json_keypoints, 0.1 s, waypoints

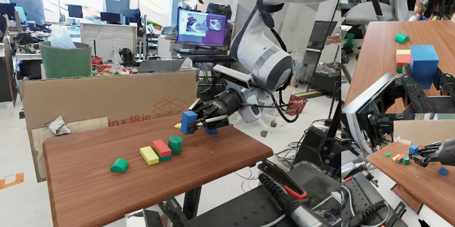R 551 -21 77, 1 93 -37, 100 -1 2, 29. Camera 121 301 339, 78 -47 -40, -49 -87 8
{"arm": {"points": [549.7, -132.8, 120.9, 527.0, -21.2, 75.9, 575.7, -21.5, 77.1]}}

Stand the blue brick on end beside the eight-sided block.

{"arm": {"points": [549.0, -136.9, 116.3, 538.9, -25.8, 70.9, 559.2, -25.8, 70.9]}}
